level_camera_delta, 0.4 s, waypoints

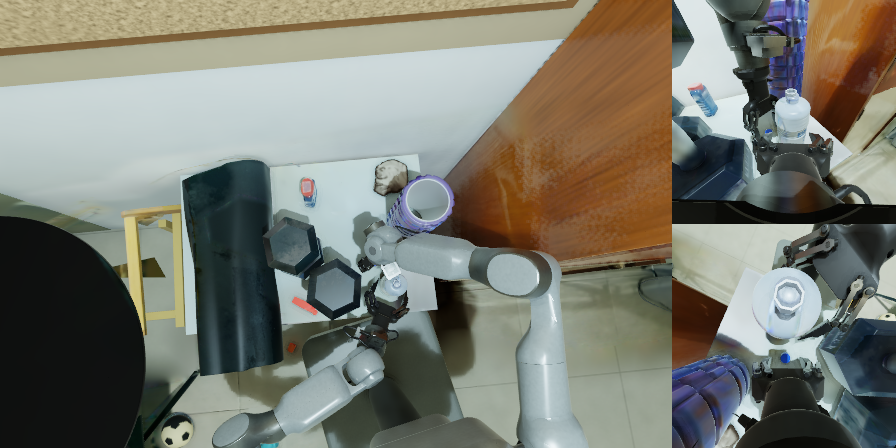R 124 1407 121, 2 100 -4, -87 0 -49, 71. L 169 1353 45, 32 55 77, 92 0 -39, 89. Camera 1421, 0 99 17, 100 0 0

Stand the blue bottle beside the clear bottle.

R501495500500500501501 L501500499500500500501
